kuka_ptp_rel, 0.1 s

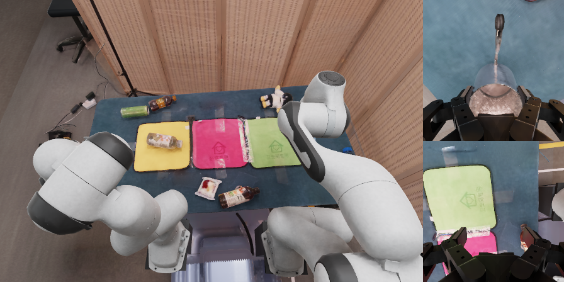R joints -1 -41 -1 -153 0 112 45, 330 -257 310, 0 1 -100, -100 2 0, 85. L joints 38 -3 21 -160 17 156 22, 193 569 80, -9 5 -99, -42 -91 0, 65. Camera -119 39 1117, 47 3 -88, 3 -100 -2

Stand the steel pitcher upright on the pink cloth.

L: PTP_REL {A1 -0.60, A2 -2.69, A3 -0.99, A4 -0.94, A5 0.38, A6 -1.99, A7 -1.72}
L: GRIP(25.5)
